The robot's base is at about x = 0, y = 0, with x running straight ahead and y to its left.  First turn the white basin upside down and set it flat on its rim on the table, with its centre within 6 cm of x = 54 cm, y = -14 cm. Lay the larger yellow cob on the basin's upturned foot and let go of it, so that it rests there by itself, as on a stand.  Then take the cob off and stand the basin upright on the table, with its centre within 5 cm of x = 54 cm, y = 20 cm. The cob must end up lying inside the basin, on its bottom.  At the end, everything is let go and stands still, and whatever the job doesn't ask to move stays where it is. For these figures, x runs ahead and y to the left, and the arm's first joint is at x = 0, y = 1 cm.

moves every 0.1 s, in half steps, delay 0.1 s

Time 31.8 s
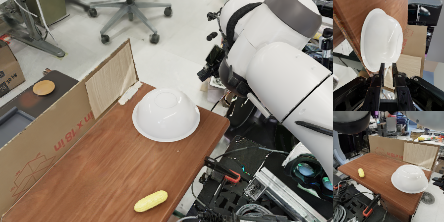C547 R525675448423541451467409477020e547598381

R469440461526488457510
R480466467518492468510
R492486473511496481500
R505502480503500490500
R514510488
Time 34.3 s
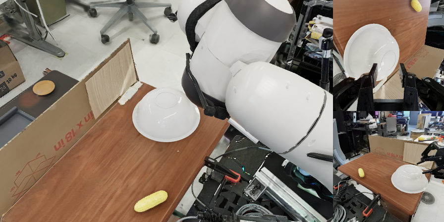C547 R517665433447569450456428447041e526584359

R478494422525470497500
R488494440518478500500
R483492433520474499505
R479492429522472499505
R482492441520476499500
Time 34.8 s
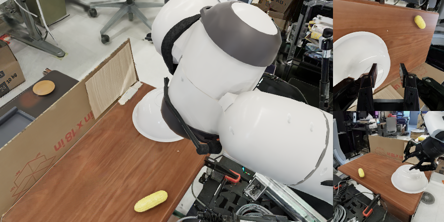C547 R513665419459577451465437430044e518582341

R477490432522474499500
R476490426525470497500
R482492441520476499500
R479492435523472497505
R479494431525468497505
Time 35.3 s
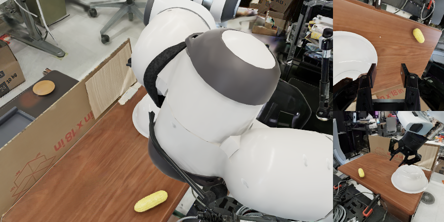C547 R508665406470584455478448418046e513580322

R485494446521474497500
R482494439525472495500
R481496435527468496500
R487496450523474495500
R484498441525472493505
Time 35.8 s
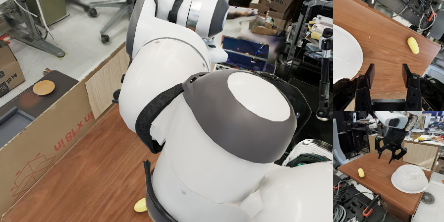C547 R504664392479589461494459409051e514580303

R480498437529468494505
R484498451525474495500
R481502445527470496500
R478506440529468496500
R482504455525474497500e529558403
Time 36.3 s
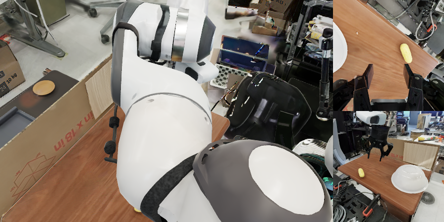C547 R500665379488595470510471405056e518584282

R476512450527472498500e538564398
R471520448529470498500
R471522458526474500500
R470536454526474500500
R470550454526474502500e560546417
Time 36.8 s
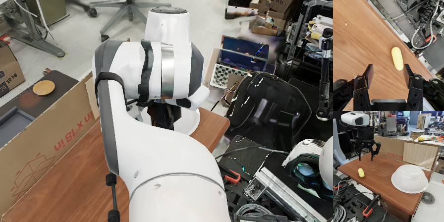C547 R497668367497598481527482405056e526591264

R469558458524474501500e560538427
R474544470518480502500
R473536476516484504500
R474532484513486506500
R473530488511488506500e525504479
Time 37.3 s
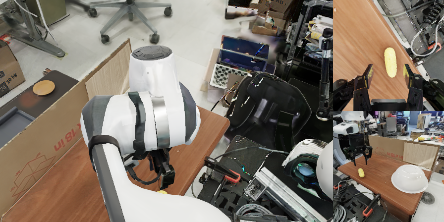C547 R495677358502600492540492409056e536596252

R475530489509490505500e521498483
R473524488507492505500
R472520486505492507500
R472516486503494508500
R471514488503494508500e511484495
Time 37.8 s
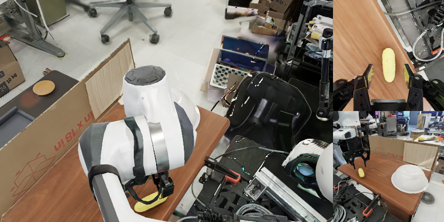C547 R494682355504600498546496411056e540598248

R473514488503496508500e511482495
R474514486503496508500
R474510486499498508500
R475506489499500510500
R475502493497500510500
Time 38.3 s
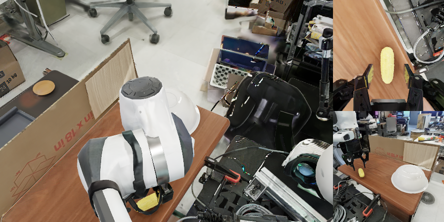C547 R494685354505600501549499413056e543598246

R476500495497502510500
R476500495497502510500
R476500495497502510500
R480500495497502508500
R486500498
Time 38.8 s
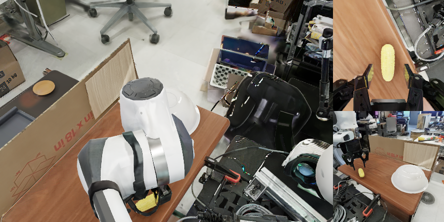C547 R492685353502600501549500413056e543598246

R492502499
R496502501
hold
R499502504
hold
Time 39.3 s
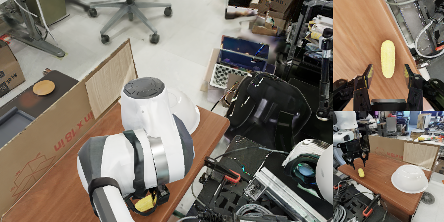C547 R491685353500600500548500413056e543596247

hold
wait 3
R497522504
R499544506
R501558506
R503562506
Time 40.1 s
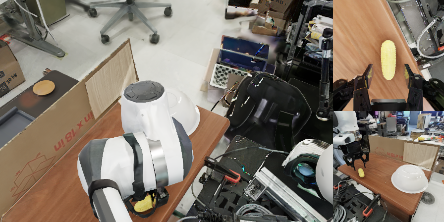C547 R491688353500600499548500412056e542597247

R503550508
R503538510e487510508
R502522512e491506505
R503510510
R501502508
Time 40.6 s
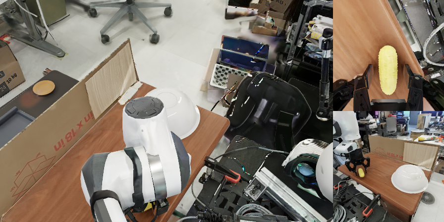C547 R491697353501600500548499412056e540599248

R501498506
R501498506500496500460
R501498504500496500460
R501498504500498500460
R502498502500500500460
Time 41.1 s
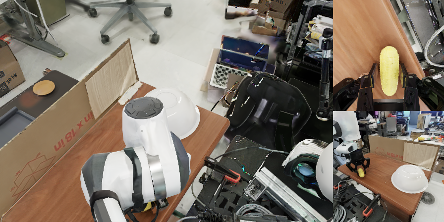C547 R491697353501600500549500413037e540599249

R502498502500500500469
R502500500500500500473
R502500500500500500474
R502500500500500500474
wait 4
R500460500500498500490
R500420500
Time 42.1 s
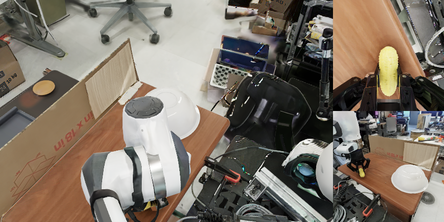C547 R491697354501600500549500413027e540598249

R503376505500494500490
R508350501498492500490
R516364528494486499490
R522386558492482497490
R526432578492482497490
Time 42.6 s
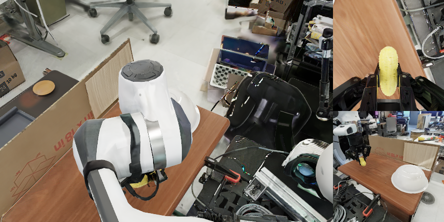C547 R490676360499600504554504416027e540593250

R522466588491484495490
R514486587491484495490
R506494559493488493490e443494561
R501496555493486493490e450498558
R501500553495484493490
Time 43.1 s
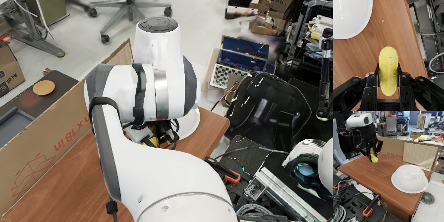C547 R494669379498600503560503420027e529588262

R502502563495484493490
R501502549495488493490
R502502557495488493490
R502502563495486493490
R501502571493484493490
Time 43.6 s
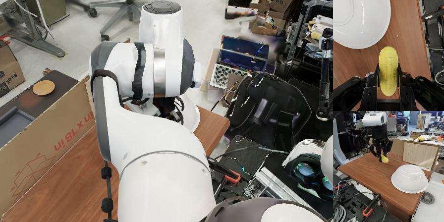C547 R496669392498600503566504425027e521589273

R499502554493486493490
R500502559493486495490
R500502561493486495490
R499500566493484495490e473498581
R497502552493486495490e479500568
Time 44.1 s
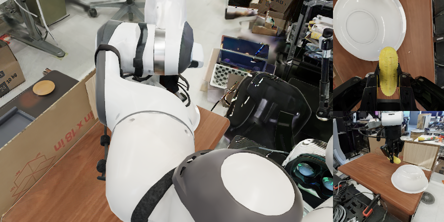C547 R498669407498600503572503430027e514589287

R496504556493486495490
R496506558493486495490
R496508560493484493490
R495508550493486493490
R495524534493488493490
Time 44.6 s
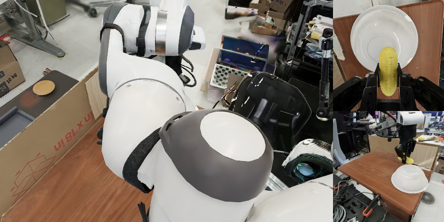C547 R500669422498600504577504436027e511590300

R494534517491490493490
R492542503493490493490
R488540498493492495490
R488536498495494495490
R488532500497494495490
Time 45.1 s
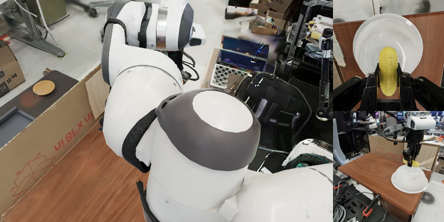C547 R501673428499600501580502440027e510591308

R490530503499494496490
R490530503499496496490
R492530503
R492530501499496496490
R492524499
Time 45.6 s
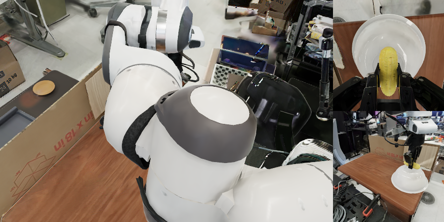C547 R501676429499600500581501441027e509591310

R492520497
R490518497
R491516495
R491518495
R495516495
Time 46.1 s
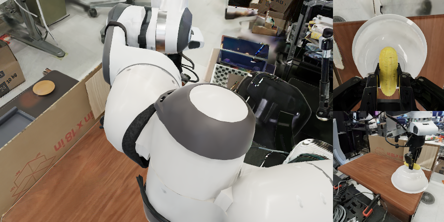C547 R500677430499600500582501442027e509592311

R498512498
R500506498
hold
R498496498
R498496498
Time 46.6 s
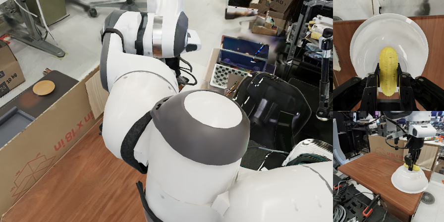C547 R500679430501600500582499443027e509594311

R499494496
R499494496
R499494496
R499494496
R499494496
R499496496
R499496496
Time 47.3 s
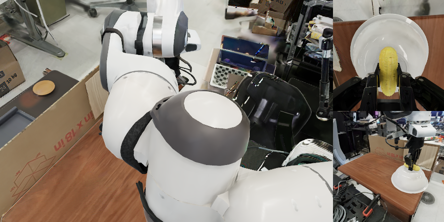C547 R500679430501600500582499443027e509594311

R499498496
R499498496
R499500496
hold
hold
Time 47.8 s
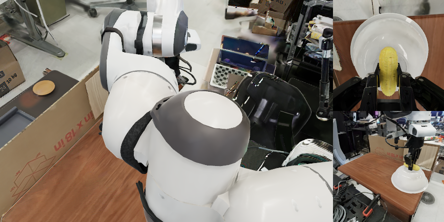C547 R500679429501600500582499443027e509594311

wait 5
R502500500500500500532
R502500500500500500532
R502500498500500500531
R502500500500500500522
R502500500500500500512
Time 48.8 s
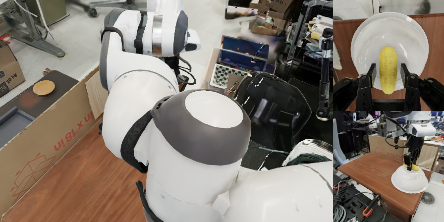C547 R499679429501600500582499443051e509594311

R502500500
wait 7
R502484500
R500468500
R502444500
R503424496
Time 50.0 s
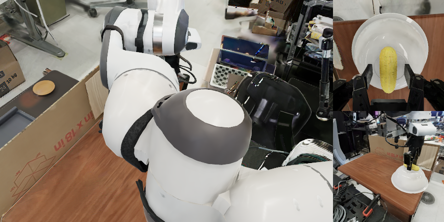C547 R500677430500600500582500442058e509593311

R501438494
R499460494
R499484492
R501496494
R503500494
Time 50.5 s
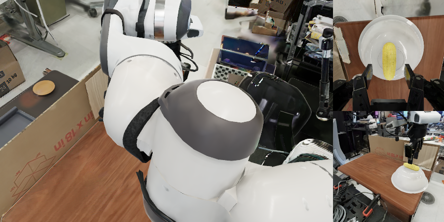C547 R499668430499600500582501443058e510589310

R503500494
R503500496
hold
hold
hold
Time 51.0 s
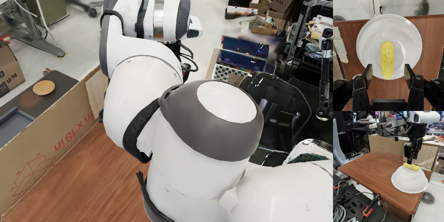C547 R500669429500600500582500443058e510589310

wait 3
R499516506500496498500
R497530510500494498500
R496542512500492498500
R496542514502490500500
R496542518502492500500
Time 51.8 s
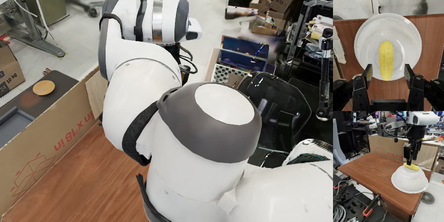C547 R500671428502600499582498443058e510590310

R493538519504492503500
R491534521503494505500
R489532523505494507500
R491532523505496507500
R491532523505496507500
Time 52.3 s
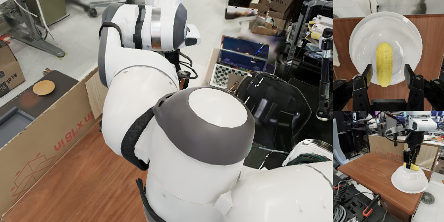C547 R500675428503600498583496445058e509592311

R491530521505496505500
R491524521505494505500
R491518521505494505500
R491516521505496505500
R491514521505496507500
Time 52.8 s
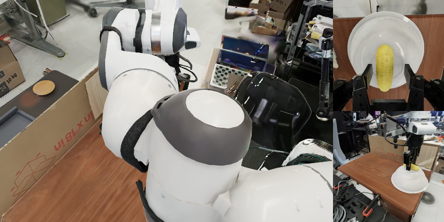C547 R500678428503600498583496445058e509593311

R489514519503496506500
R494512515503496505500
R496508512
R497504506
hold
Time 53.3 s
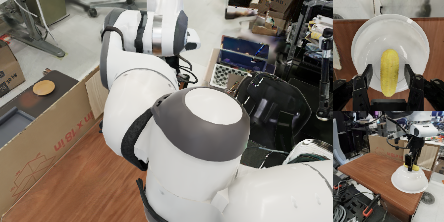C547 R499679431501600500584500446058e509594312

hold
hold
hold
hold
R500500498500500500460
R500500498500500500460
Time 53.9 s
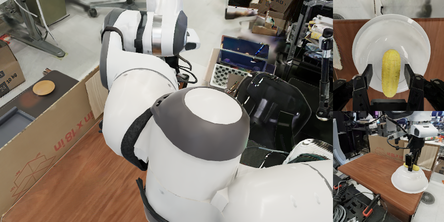C547 R499679431500600500585500447057e509594312

R500500498500500500460
R500500498500500500460
R500500498500500500466
R500500498500500500473
R500500498500500500474
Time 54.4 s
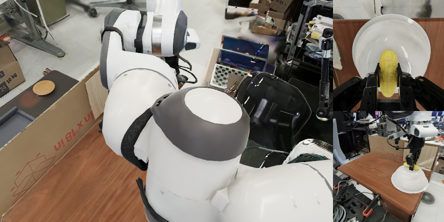C547 R499679431500600500585500447027e509594312

R500500498500500500474
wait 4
R492474483500504500490
R482448469500508500490
R465448445500512500490
R456454423498514500490
R452470407494516499490
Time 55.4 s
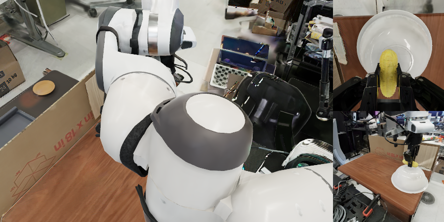C547 R495676428500600502584502445026e509593308

R468480423494514497490
R472484424494514497490
R474486426494514497490
R468486421494514497490
R477484434494512497490
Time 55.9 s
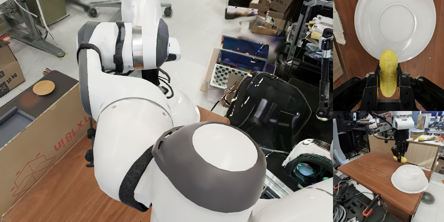C547 R485674414500600502580502440026e511593296

R473488430494512497490
R470494427494514497490
R464498420494516497490
R474498436496512497490
R485526449496510497490e506518469
